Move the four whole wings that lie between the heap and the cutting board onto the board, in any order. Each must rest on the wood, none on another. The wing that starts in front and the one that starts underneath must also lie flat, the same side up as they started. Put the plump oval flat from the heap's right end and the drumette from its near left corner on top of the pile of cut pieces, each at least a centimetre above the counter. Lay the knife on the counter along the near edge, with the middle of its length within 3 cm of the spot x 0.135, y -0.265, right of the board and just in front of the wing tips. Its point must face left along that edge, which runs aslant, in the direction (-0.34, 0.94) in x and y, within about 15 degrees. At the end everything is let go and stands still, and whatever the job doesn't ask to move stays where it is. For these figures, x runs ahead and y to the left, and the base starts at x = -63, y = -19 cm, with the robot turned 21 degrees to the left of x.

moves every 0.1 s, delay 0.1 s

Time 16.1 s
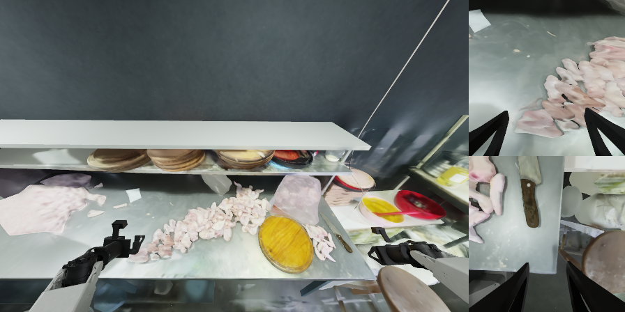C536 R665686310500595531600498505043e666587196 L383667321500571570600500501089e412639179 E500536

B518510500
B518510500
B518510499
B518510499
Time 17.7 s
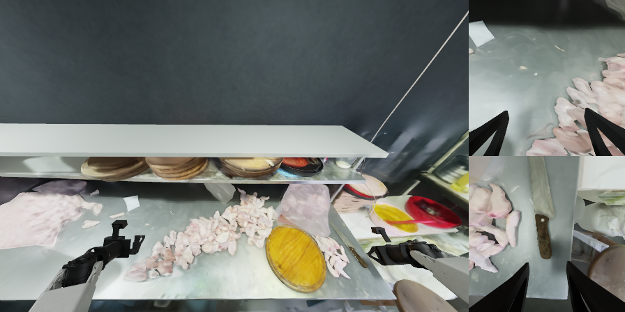C536 R668686309500595531600498506043e669587195 L386667318499571570600500501089e416639176 E500537

hold
hold
E500612
E500612
E500570
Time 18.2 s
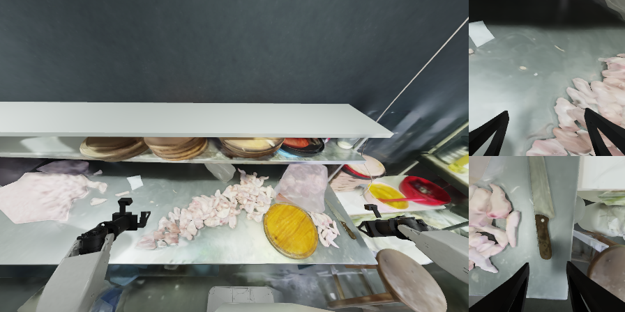C544 R673682306500595531600498506043e673584191 L390664315499571570600500501089e420636173 E500547

E500514
hold
hold
R499508504499499500500
R497517508499498500500
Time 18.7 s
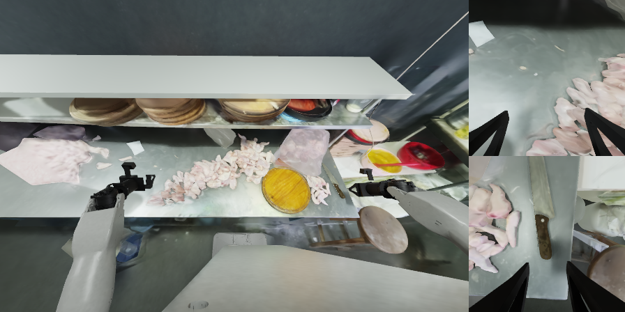C559 R664679307499595531600499506043e666580193 L382660315499571570600500501089e413632173 E500558

R497520513500497500500
R500515522503497500500e502501525
R500513523503497500500e500504524
R500515521502496500500e497510521
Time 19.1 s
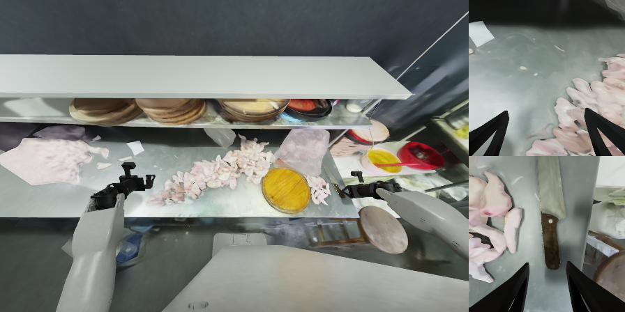C559 R662689308497596529599500510043e666582198 L382660315499571570600500501089e413632173 E500558

R501508517e497509514
R500502513e497506508
R500497509
R501496504
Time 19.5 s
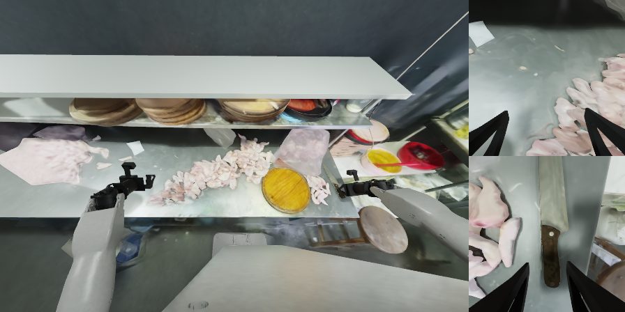C559 R662693312496595530599500513043e666584203 L382660315499571570600500501089e413632173 E500558

R501498501
hold
hold
R500498500
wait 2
R501507503
R502514507
R500513509
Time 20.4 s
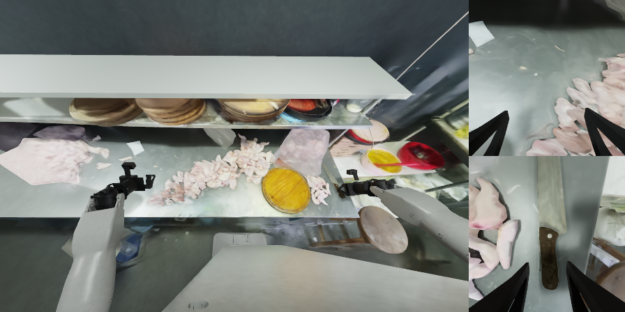C559 R663695313497595530599499514043e665586204 L382660315499571570600500501089e413632173 E500558

R497508508
R499507505
R500507506e499502508
R501507506e499500509
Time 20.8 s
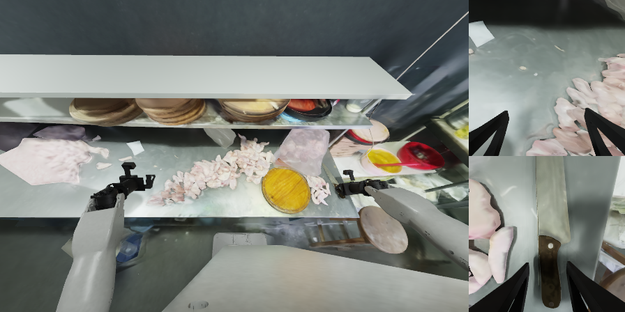C559 R662700314496595530599500514043e663591205 L382660315499571570600500501089e413632173 E500558

R500504506
R502499508
R501500505
R500501502500501500492
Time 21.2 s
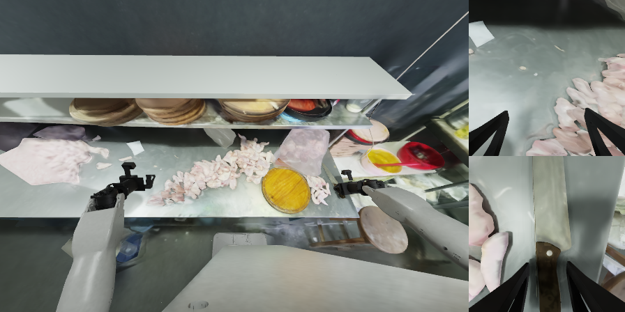C559 R662701316496595531599500513043e662592207 L382660315499571570600500501089e413632173 E500558

R499501500500501500492
R500499500500500500485
R500498500500500499485
R500499500500500500485
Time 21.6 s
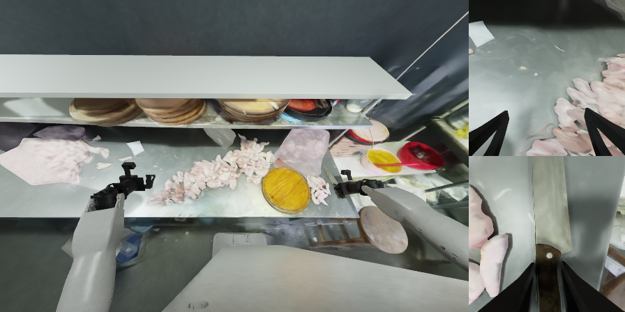C559 R662702316496595530599500513029e662593208 L382660315499571570600500501089e413632173 E500558

R501499500500500500485
R500499500500500500492
R499498500500500500492
R500498500500500500492
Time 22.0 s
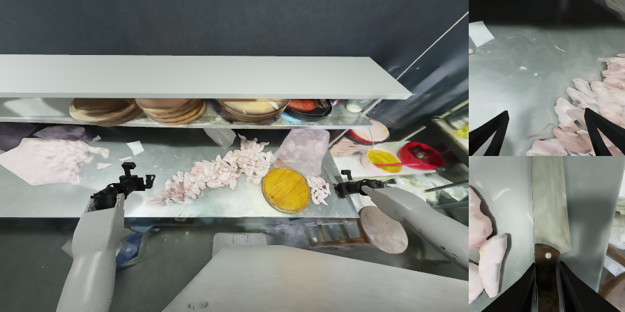C559 R662702316496595531599500513027e662593208 L382660315499571570600500501089e413632173 E500558

hold
R500497500
R500494500
R500491499e507485502
R501487499e509481503
R505479499
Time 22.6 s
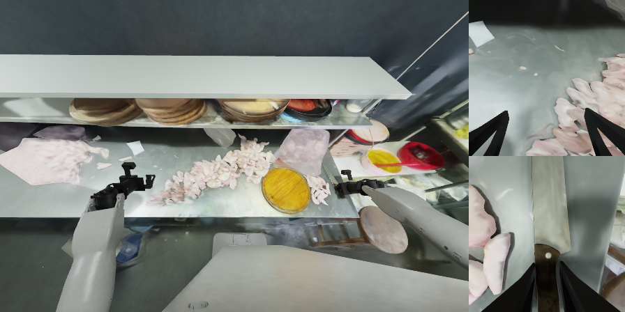C559 R661701314496596529599501513027e664589208 L382660315499571570600500501089e413632173 E500558

R505473500
R507468494
R509469485
R507481486
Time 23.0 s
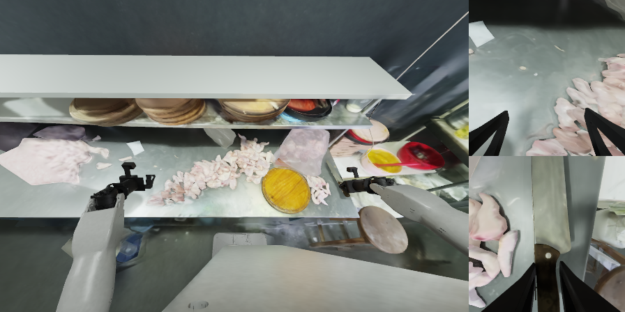C559 R663689314495595531599501512027e668579208 L382660315499571570600500501089e413632173 E500558

R505492492e506480502
R500499497
R498499499
R499498502
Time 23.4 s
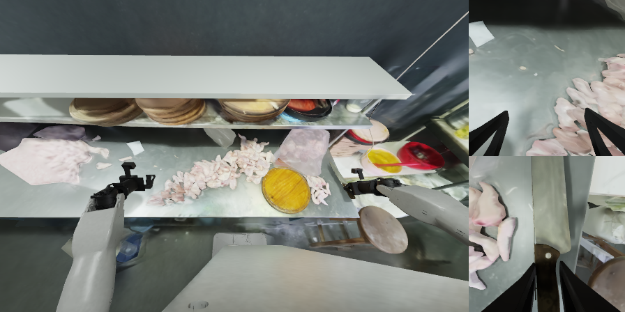C559 R664688311497595530599500513027e670572208 L382660315499571570600500501089e413632173 E500558

R500497502
R500497502
R500497502
R500498501
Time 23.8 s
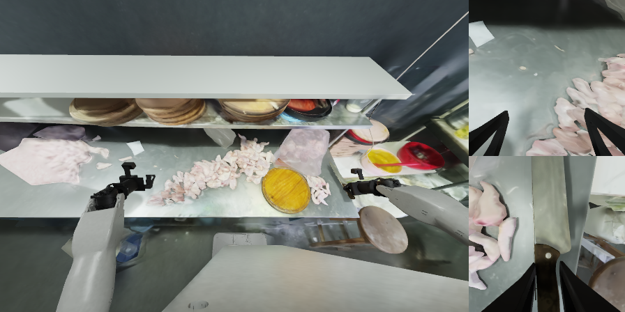C559 R664688312497595530599500513027e670571208 L382660315499571570600500501089e413632173 E500558

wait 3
R496497483500494500490
R494496472500490500490
R494497465498488499490e511444515
R496499462497488499490e508443522
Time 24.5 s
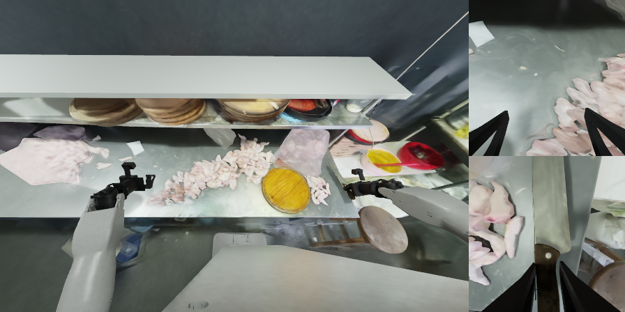C559 R663687306495595531598499520027e672562210 L382660315499571570600500501089e413632173 E500558

R494495467499487499490e505445526
R496491482501490499490e502458522
R495495469499487499490e500455526
R493500460497487500490
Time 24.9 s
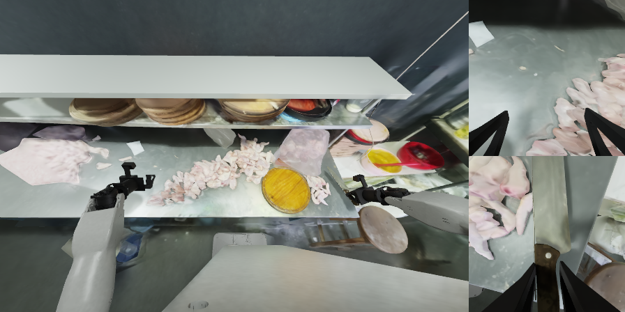C559 R660685299490594532594498534027e674547217 L382660315499571570600500501089e413632173 E500558

R496502466497480500490
R498501480500472500490
R499503486501469500490
R504507485499470499490
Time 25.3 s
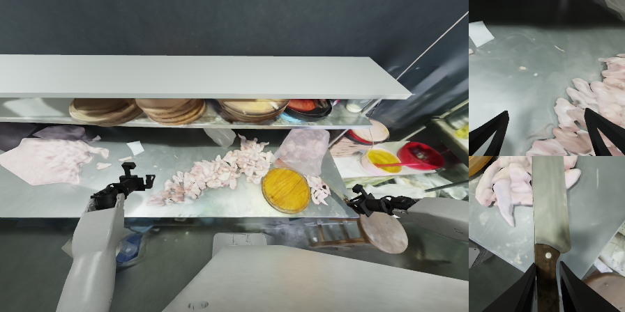C559 R657686289480594527579499561027e673540222 L382660315499571570600500501089e413632173 E500558

R503509487499470500490e501516490
R503510488499471501490e502523482
R502511490500473502490
R501510494501473502490
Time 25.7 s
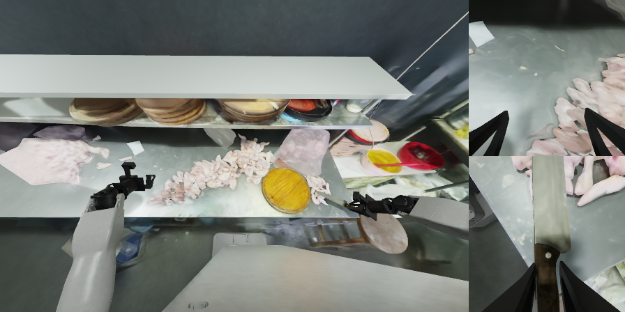C559 R658689285471594515545500589027e673546219 L382660315499571570600500501089e413632173 E500558

R502512493500473501490
R502516488499477501490
R499515487498484501490e494538475
R498519493499487501490e492541479
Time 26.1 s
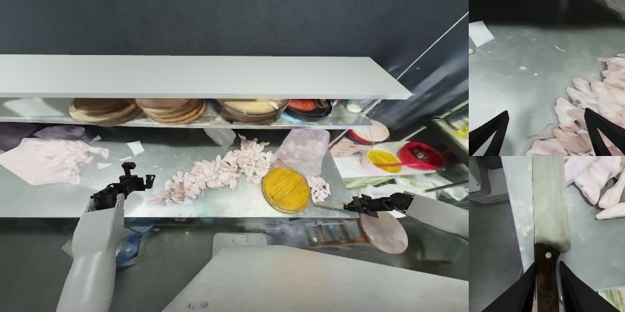C559 R659693283467594505513500599027e673559210 L382660315499571570600500501089e413632173 E500558

R500519504501488501490
R500515510503492501490e489541487
R498513506502497501490e491530491
R497508500
